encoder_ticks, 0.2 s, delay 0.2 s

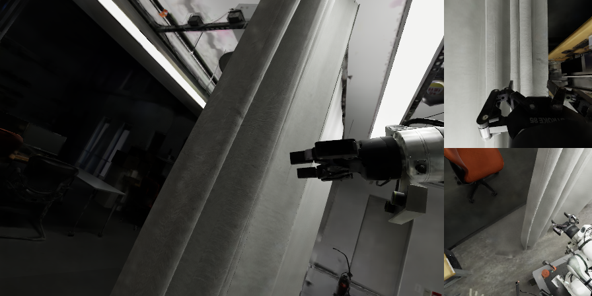R joints 8 -66 -3 -168 2 169 -4, 416 40 572, 91 14 -39, -14 99 2, 87. Camera 247 456 462, 64 -74 20, -74 -54 39
2142,1294,2008,134,2071,3972,2002,87

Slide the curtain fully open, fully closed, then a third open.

2127,1278,2024,126,2070,3942,2003,88
